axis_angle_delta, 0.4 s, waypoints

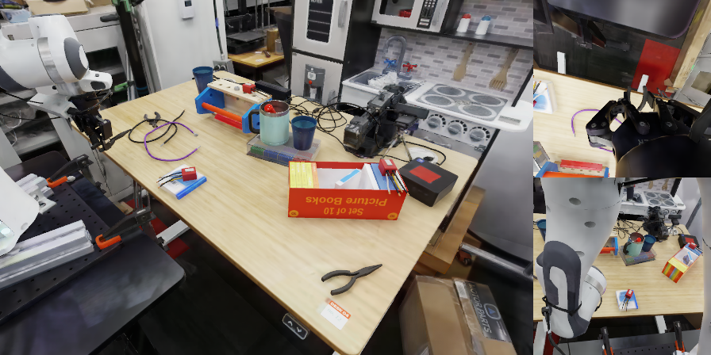R 285 285 60, 0 0 -100, -24 97 0, 46. Camera 55 -589 533, 58 52 -63, 66 -75 -1

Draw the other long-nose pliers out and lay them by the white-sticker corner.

position: 0.9 -15.6 3.9; rotation: -0.04 -0.03 -1.00 2.3; gripper: 0.5
